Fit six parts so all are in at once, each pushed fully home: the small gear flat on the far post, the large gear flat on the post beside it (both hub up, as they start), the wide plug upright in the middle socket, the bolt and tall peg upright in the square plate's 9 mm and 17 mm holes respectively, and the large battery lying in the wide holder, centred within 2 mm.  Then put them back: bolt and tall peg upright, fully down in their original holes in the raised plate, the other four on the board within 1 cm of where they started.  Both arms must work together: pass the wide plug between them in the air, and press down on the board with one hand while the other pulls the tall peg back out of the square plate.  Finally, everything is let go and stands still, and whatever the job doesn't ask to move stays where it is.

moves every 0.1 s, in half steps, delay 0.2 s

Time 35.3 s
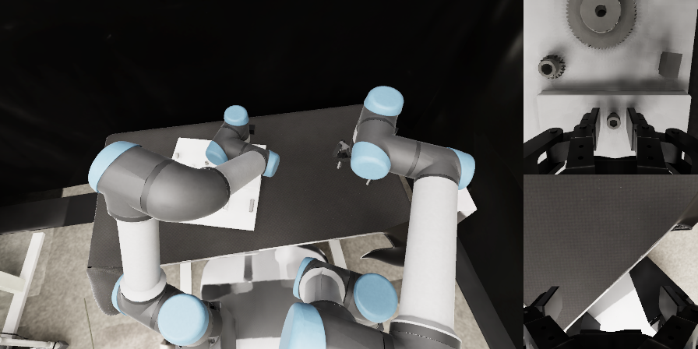C559 R569699362501600499580499440085 L483764413500600500599500488025

L500498500500500500475
hold
L500498500500500500488
L500500500500500500489
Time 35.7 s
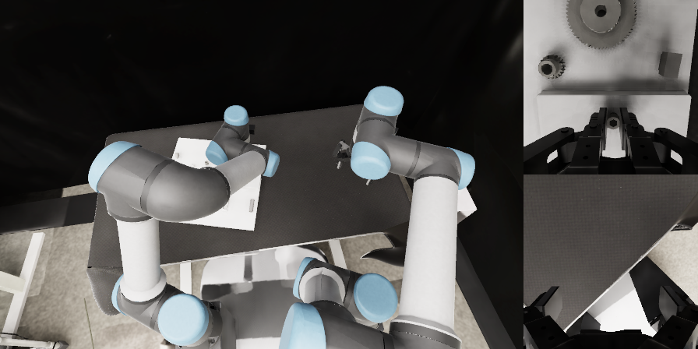C559 R569699362501600499580499440085 L483764413500600500599500488012

L500500500500500500489
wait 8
L500498500
L501496501
L501492501
L501490501
L501486501
L501482501
L501480501
L501478501
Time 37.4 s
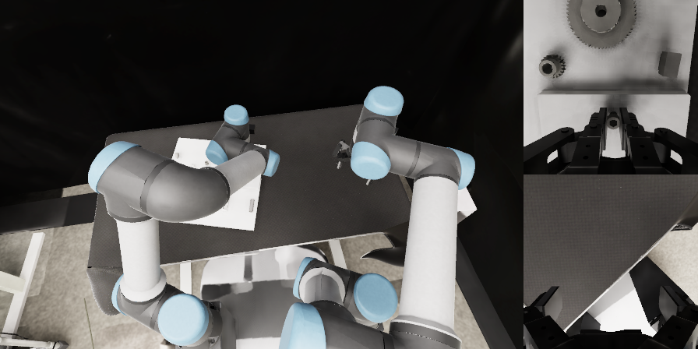C559 R569699362501600499580499440085 L483763413500600500599500488012

L501474501
L501472501
L494462497
L485452492
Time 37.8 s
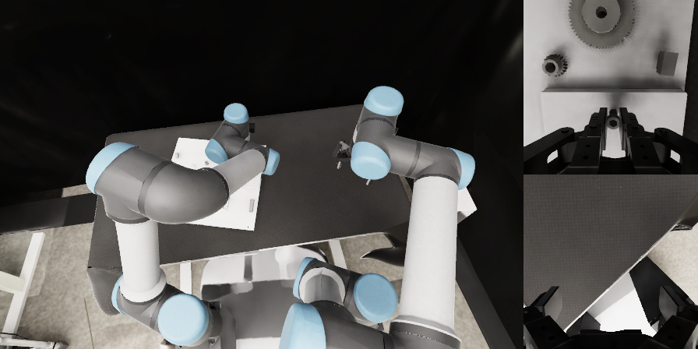C559 R569699362501600499580499440085 L483761413500600500599500488012

L487458494
L488468495
L494480497
L497488500
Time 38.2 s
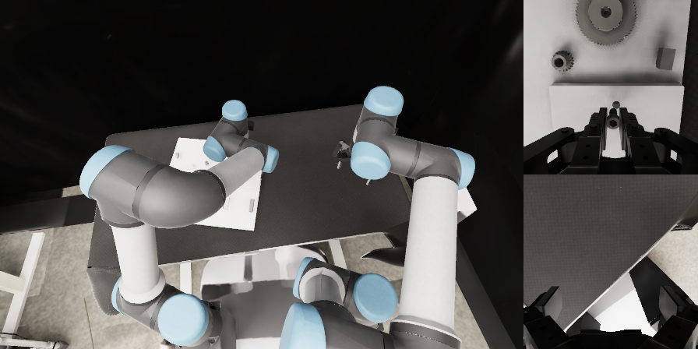C559 R569699362501600499580499440085 L482757412500600500599500488012

L500492500
L500494500
L500496500
hold
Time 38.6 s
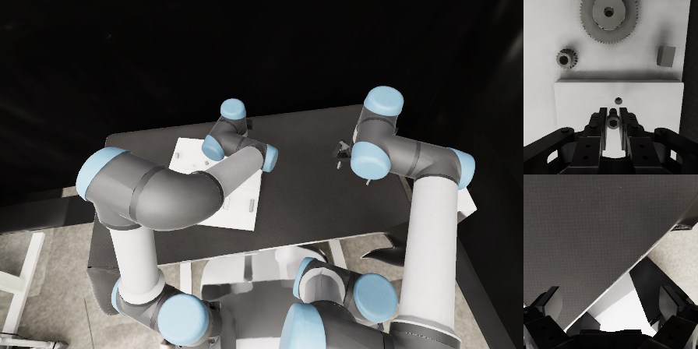C559 R569699362501600499580499440085 L481755412500600500599500488012

hold
hold
hold
hold
